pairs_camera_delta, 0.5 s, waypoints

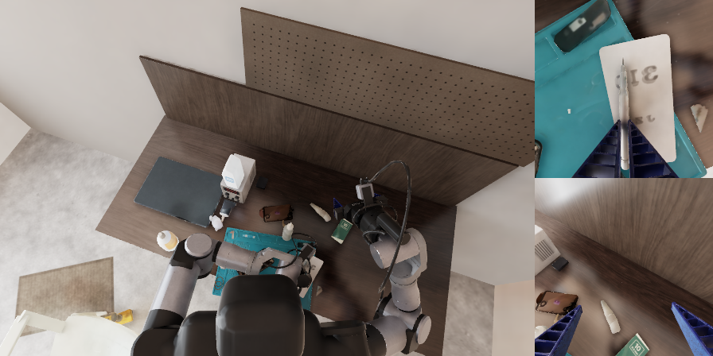R 275 59 1033, -22 -47 86, 96 -25 11, 103. L 114 355 1155, 24 24 94, 78 53 -33, 10. Camera 1216, 1 -42 -91

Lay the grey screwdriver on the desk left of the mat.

L: position x=-11 y=-10 z=-17 rotation rx=+0.0 ry=-0.9 rz=-1.9 grip=-7
